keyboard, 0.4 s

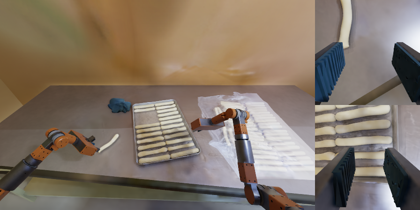R 248 643 545, -28 87 41, 96 22 19, 28. L -390 696 454, 20 91 36, 79 7 -61, 47. Base. Camera 866, 0 63 78, 100 0 0

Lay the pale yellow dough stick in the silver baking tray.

R> x1 L> x1 B 19 -6 0.0
